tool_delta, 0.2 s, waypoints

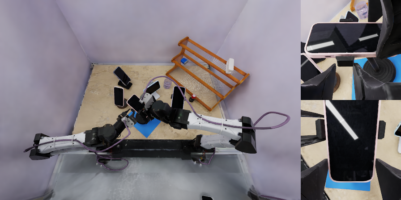R -32 642 285, -70 47 54, 60 -3 80, 75. L -106 641 274, 56 10 82, 71 45 -54, 26. Camera 855, 0 88 48, 100 -1 0

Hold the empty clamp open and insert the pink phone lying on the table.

R497500502497500500459 L501503508499500501474
